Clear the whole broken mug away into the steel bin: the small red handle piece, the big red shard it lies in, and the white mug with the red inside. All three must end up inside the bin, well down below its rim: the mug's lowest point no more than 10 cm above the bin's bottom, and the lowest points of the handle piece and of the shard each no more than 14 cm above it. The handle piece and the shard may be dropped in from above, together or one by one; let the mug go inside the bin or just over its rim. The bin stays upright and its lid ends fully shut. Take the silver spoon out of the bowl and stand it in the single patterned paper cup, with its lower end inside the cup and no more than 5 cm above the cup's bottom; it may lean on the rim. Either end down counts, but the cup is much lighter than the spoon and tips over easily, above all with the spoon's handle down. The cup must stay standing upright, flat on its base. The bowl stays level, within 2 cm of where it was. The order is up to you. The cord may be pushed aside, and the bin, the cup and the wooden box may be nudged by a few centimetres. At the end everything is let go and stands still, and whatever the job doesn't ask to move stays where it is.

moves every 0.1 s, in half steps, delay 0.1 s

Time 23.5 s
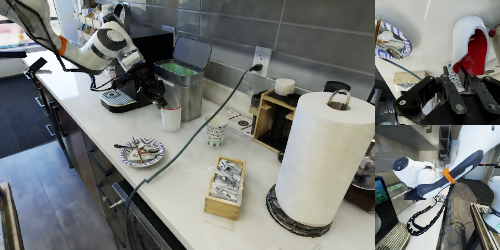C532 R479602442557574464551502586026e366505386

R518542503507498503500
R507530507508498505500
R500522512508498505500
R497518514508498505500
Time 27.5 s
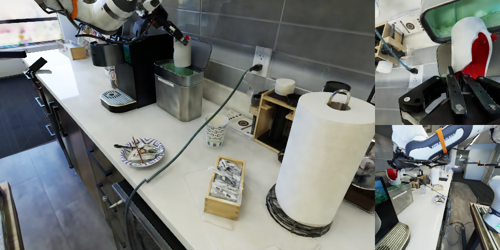C532 R499550481569568525466500594009e380497375

hold
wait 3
R494514499
R492528495
R492550495
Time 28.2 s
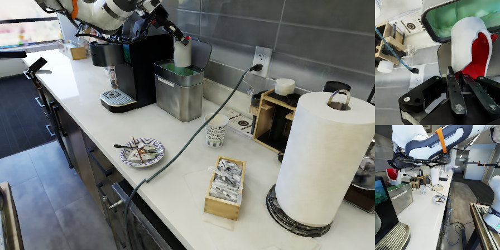C532 R499550481569568524466501594009e380497375

R494568494
R496594498
R500612500
R500614500506500498491
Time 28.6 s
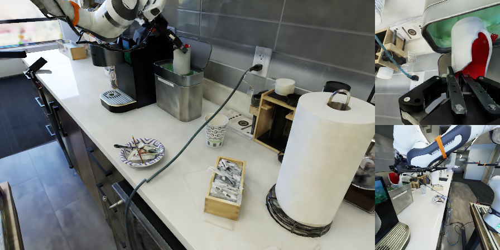C532 R498559480568570523466502594009e379499377

R500606500505500497491
R500568500507500496491
R500534500507500496491
R499508498507500496491
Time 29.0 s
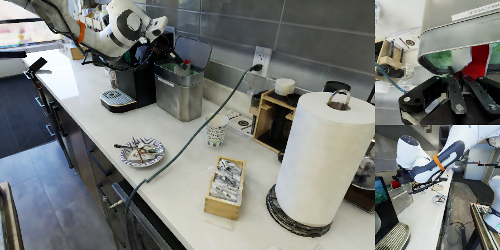C532 R498575481568570522466502594009e380503381

R496496498506500498491
R496494498506500498491
R496496498506500498491
R496498498
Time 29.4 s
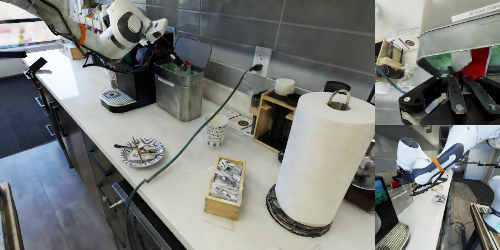C532 R498575481569569523467502594009e380504382

R496500493
R496500493
R496500493
R495498496
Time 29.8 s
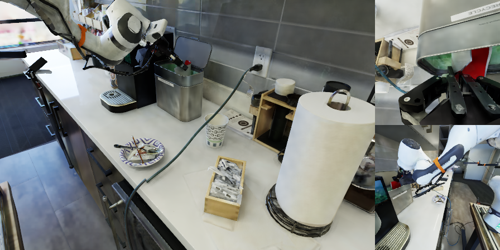C532 R498575481569568524467500594008e380503381

hold
hold
R498502504
R498504504
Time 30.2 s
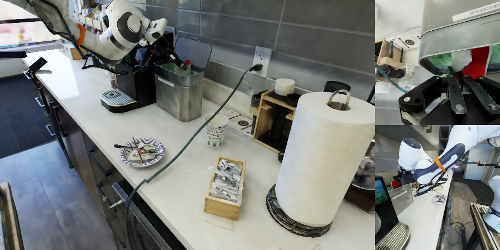C532 R498574480569568524467500594008e380502381

R498504504
hold
hold
hold
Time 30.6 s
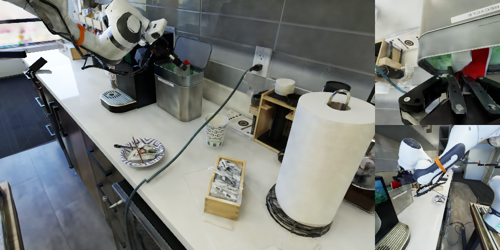C532 R497575480569568524466500594008e380502381

hold
hold
R503500501500500500515
R503500501500500500515
R503500501500500500515
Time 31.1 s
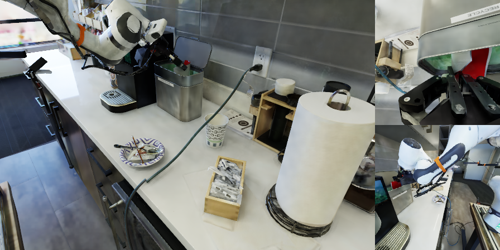C532 R497575480569568525466500594013e380502381

R503502501500500500506
R503504501
R503504501
R506484498503500501500
